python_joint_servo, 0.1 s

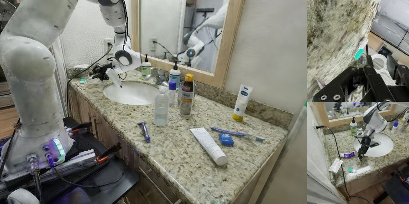R joints -1 36 24 -114 55 109 -83, 397 397 63, -56 74 -37, -58 -3 81, 29. Camera -99 -579 382, 67 60 -44, 67 -74 3
arm.servo_j([-0.017, 0.629, 0.421, -1.983, 0.962, 1.902, -1.446])
arm.gripper.move(0.029)

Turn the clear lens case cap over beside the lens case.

arm.servo_j([-0.118, 0.707, 0.466, -1.978, 1.005, 1.880, -1.906])
arm.gripper.move(0.000)
